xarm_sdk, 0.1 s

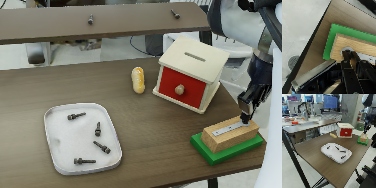R 550 -244 80, -2 0 -100, -60 80 1, 13. Camera -97 213 690, 74 -22 -63, -17 -98 15
arm.set_servo_cartesian([550.3, -243.9, 79.6, 179.3, -0.7, -142.9])
arm.set_gripper_position(120)

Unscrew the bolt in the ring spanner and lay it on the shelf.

arm.set_servo_cartesian([548.1, -244.7, 79.4, 179.9, -0.3, -114.9])
arm.set_gripper_position(4)
